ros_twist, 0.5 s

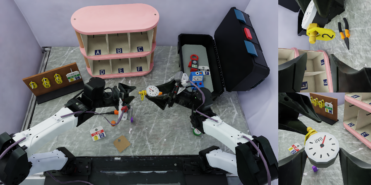R 254 -69 242, 39 92 9, 92 -38 -10, 54. L 254 14 234, 27 -92 -30, -56 11 -82, 39. Camera -185 13 961, 52 -3 -85, -2 -100 2

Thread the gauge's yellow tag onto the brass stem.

right_twist: {linear: {x: 0.017, y: -0.038, z: 0.005}, angular: {x: 0.02, y: -0.01, z: -0.09}}
right_gripper: {position: 0.013}
left_twist: {linear: {x: -0.023, y: 0.073, z: -0.011}, angular: {x: 0.11, y: 0.05, z: -0.04}}
left_gripper: {position: 0.040}
